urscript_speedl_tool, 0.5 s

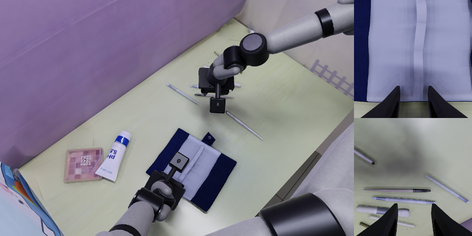R 109 771 548, -6 99 14, -100 -7 2, 35. L -10 861 277, 28 86 43, 83 0 -56, 30. Camera 889, 0 86 51, 100 0 0

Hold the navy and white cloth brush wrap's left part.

speedl(in_tool([-0.058, 0.076, 0.057, -0.10, -0.10, -0.69]), a=5) # right
rq_move(153) # right
speedl(in_tool([0.000, -0.001, 0.005, -0.01, 0.01, 0.00]), a=5) # left
rq_move(255) # left
